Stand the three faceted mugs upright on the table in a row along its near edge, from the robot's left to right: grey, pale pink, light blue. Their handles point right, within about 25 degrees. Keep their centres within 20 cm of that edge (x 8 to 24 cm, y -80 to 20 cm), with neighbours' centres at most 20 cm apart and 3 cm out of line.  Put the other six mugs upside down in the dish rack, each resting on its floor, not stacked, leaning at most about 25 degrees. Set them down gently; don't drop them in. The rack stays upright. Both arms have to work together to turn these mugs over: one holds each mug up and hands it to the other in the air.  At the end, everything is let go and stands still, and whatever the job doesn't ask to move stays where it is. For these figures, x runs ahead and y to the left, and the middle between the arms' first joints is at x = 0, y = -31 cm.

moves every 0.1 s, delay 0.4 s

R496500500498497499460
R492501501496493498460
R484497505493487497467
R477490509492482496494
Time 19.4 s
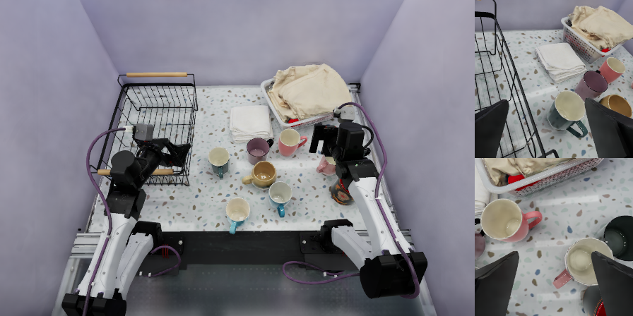C561 R574690376504550587600503493087 L449673367543514589588470463086

R470479516493477495500
R465475518494474495500
R462477517494472494500
R461478517494471495500
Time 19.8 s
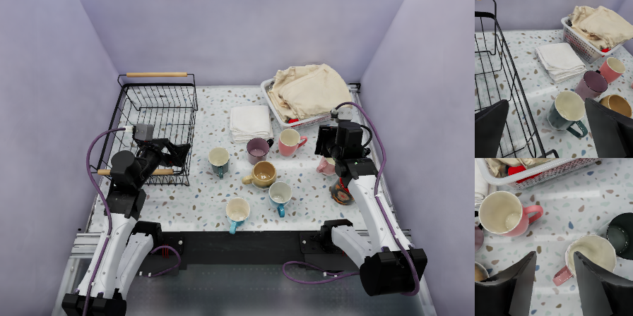C561 R572693376501555584600502498044 L449673367543514589588470463086

R461483516494470494500
R461486515493470495500
R460489513494470495500
R460490512494470495500
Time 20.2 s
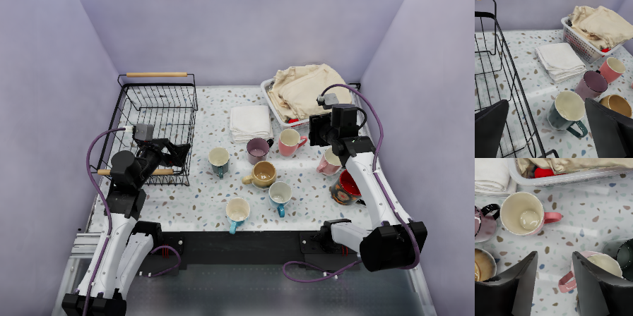C561 R562688384484563576597497522043 L449673367543514589588470463086

R460494511495470496500
R460496510495469496500
R460500508495469496500
R460502507495469496500
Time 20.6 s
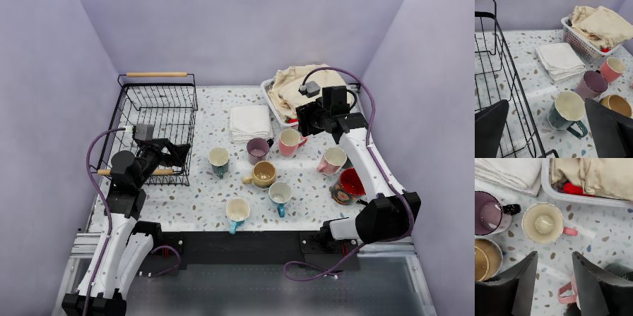C561 R552687391469570564588495547043 L449673367543514589588470463086

R460505505496469497500
R460508504496469498500
R461511502496468498500
R461513501496468499500
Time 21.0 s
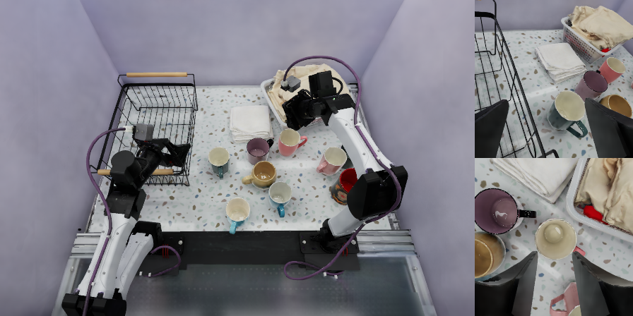C561 R542688395459575552575495566043 L449673367543514589588470463086

R461517498497468499500
R461519495497468499500
R464520492498469500500
R466517492498472501500
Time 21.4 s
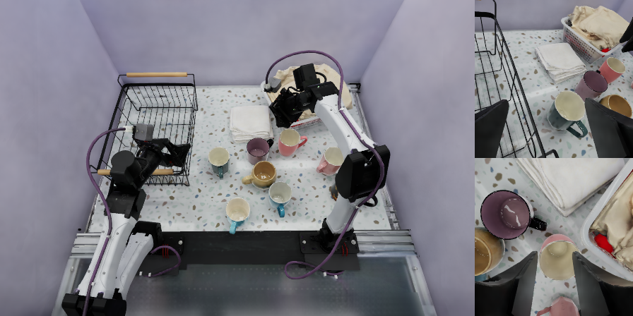C561 R531695400450580533552497586043 L449673367543514589588470463086

R472513491498476502500
R476509492499480502500
R479506492499484503500
R481504491499486503500
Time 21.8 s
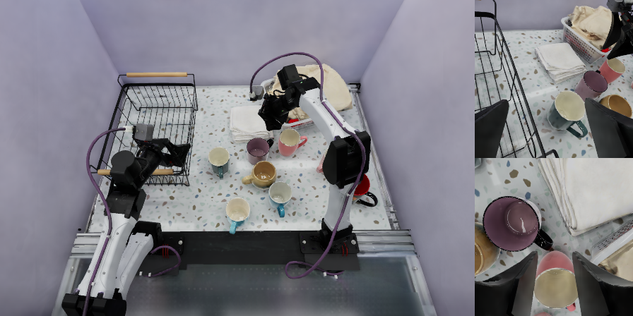C561 R521704400446583516527499596043 L449673367543514589588470463086

R483502492499489503500
R484500493499490503500
R485498493498491503500
R485498494498492503500
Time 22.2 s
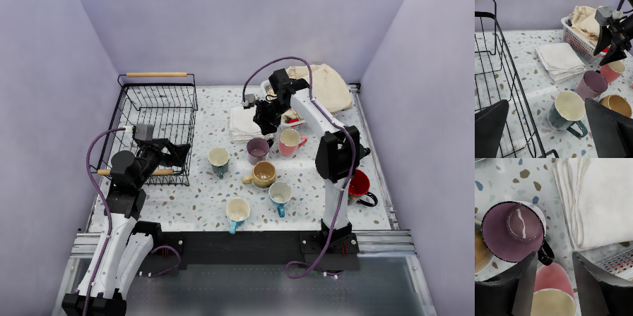C561 R517710399445583507513500599043 L449673367543514589588470463086

R485499493498493503500
R485501491497493503500
R487498491497494503500
R488497492497495503500
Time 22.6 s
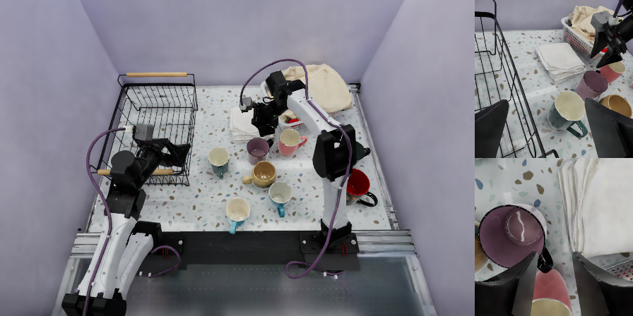C561 R515712400445583504507500600043 L449673367543514589588470463086

R490495493498496503500
R490492493498497503500
R490492493498497503500
R490492493498497503500
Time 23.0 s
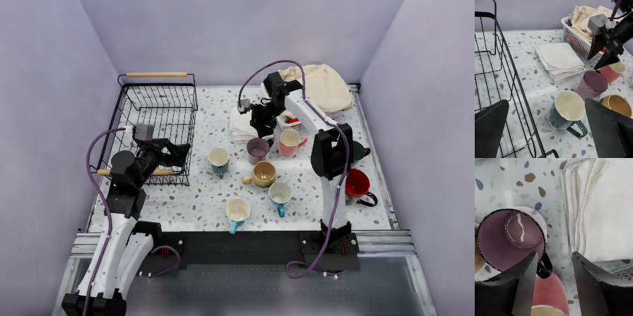C561 R514713399445583502505500600043 L449673367543514589588470463086

R491493494499497503500
R494497495499498502500
R498500497
hold
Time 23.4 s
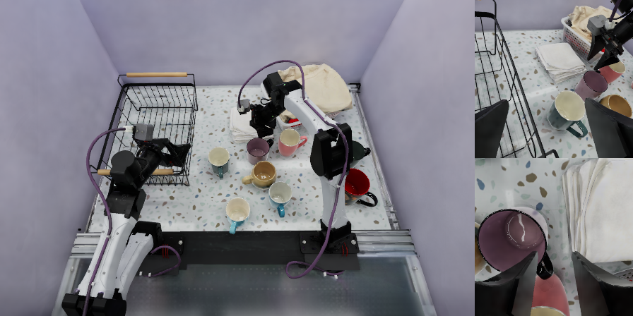C561 R513713399445583501504501600043 L449673367543514589588470463086

hold
hold
hold
R500503503501500500500
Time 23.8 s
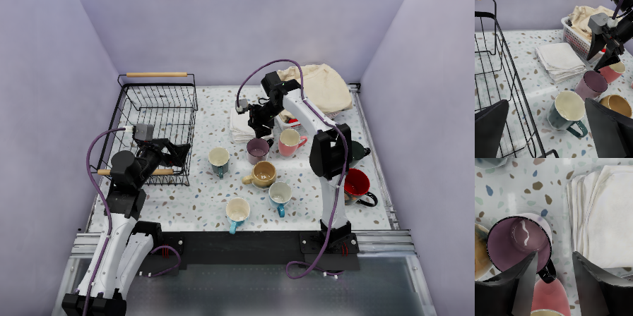C561 R511712397443582499502502600043 L449673367543514589588470463086

R498506505502500501500
R498514504
R498523503502500501500
R499532499
R500533498
R499526500502500501500
R498519502503500501500
R498511503503500501500
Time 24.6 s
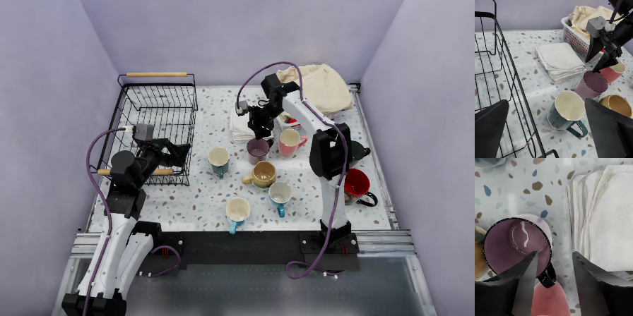C561 R511716397443582499501503600043 L449673367543514589588470463086

R499511501
R499508499501500500460
R499506500501500500460
R499504500501500500472
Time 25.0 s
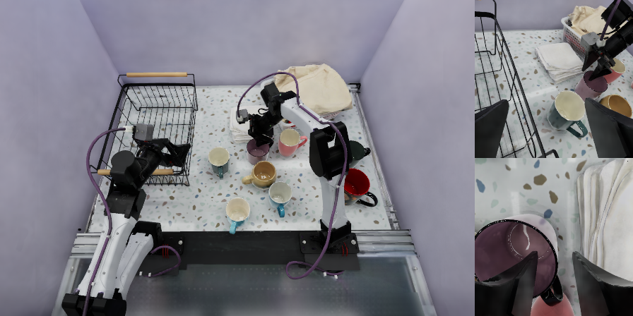C561 R511725396443582498501504600043 L449673367543514589588470463086

R500505499501501500495
R501505498500501500495
R501505498500501500495
R500505498
